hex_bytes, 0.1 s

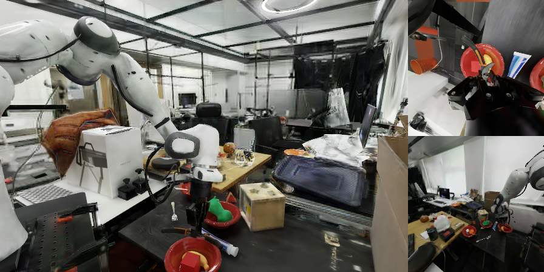R -34 435 562, -14 94 -31, 39 34 86, 27. Camera 547, 0 21 98, 100 2 0

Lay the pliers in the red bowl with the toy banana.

800800800800800800FFF
